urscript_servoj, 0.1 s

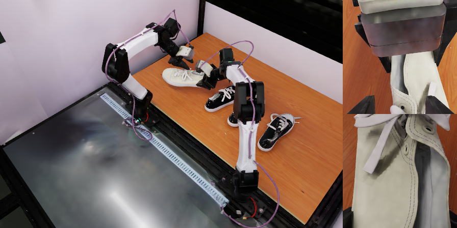R joints 50 124 105 -34 -35 -60, 280 174 136, -13 74 -66, 88 39 28, 58. L joints 6 63 60 -60 38 76, 251 227 215, 43 -57 -70, -90 -29 -32, 36. Camera -504 -418 1026, 45 46 -76, 71 -70 0
servoj([0.8765, 2.1703, 1.8268, -0.5934, -0.6141, -1.0450]) # right
rq_move(88) # right
servoj([0.1018, 1.0918, 1.0438, -1.0388, 0.6612, 1.3255]) # left
rq_move(150) # left

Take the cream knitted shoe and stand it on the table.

servoj([0.8752, 2.1347, 1.8297, -0.5734, -0.6615, -1.0550]) # right
rq_move(203) # right
servoj([0.1507, 1.0993, 1.1336, -1.1780, 0.6014, 1.3747]) # left
rq_move(36) # left
